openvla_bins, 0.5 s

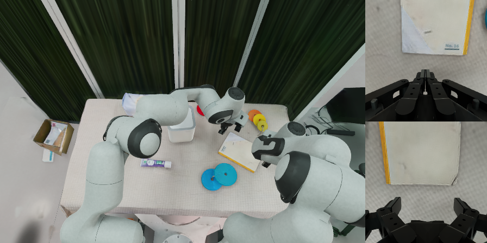R 430 183 1164, -1 48 88, 55 -73 41, 85. L 215 47 1214, -1 49 87, -50 75 -43, 1. Camera 1163, 1 -48 -88

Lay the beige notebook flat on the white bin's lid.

128 128 128 128 128 128 255 132 130 132 129 132 137 0
